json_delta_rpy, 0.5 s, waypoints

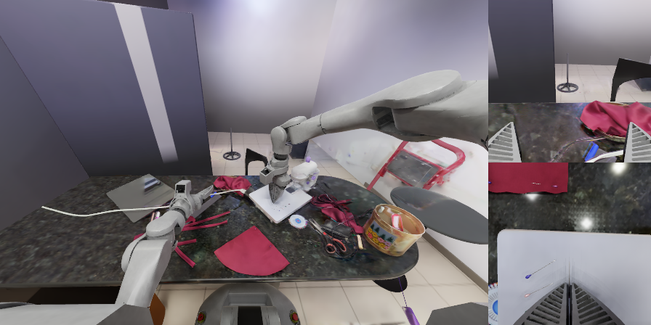R 422 -126 87, 0 0 -100, 80 60 0, 2. L 457 243 137, 95 -1 -30, -1 -100 1, 119. Base. Camera -115 25 614, 86 0 -50, 0 -100 0

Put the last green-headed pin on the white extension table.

{"right": {"position": {"x": -35.5, "y": -23.8, "z": 17.0}, "rotation": {"roll": 1.0, "pitch": 0.5, "yaw": -19.3}, "grip": 0.12}, "left": {"position": {"x": -0.1, "y": 0.0, "z": 0.2}, "rotation": {"roll": 0.0, "pitch": 0.1, "yaw": 0.0}}}
